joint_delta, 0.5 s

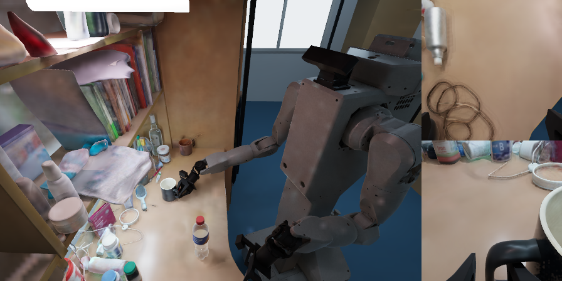R joints 4 -21 -1 83 -16 -4 38, 605 -276 61, 78 56 -26, 56 -82 -8, 25. L joints -14 1 3 -127 -75 46 73, 453 232 168, 57 -2 -82, -55 -76 -36, 89. Torso joints -240. Base. Camera 669 500 943, -25 -79 -56, -95 31 0

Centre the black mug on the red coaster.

R500502502495503497499475 L500500500500500500500499 B500500500
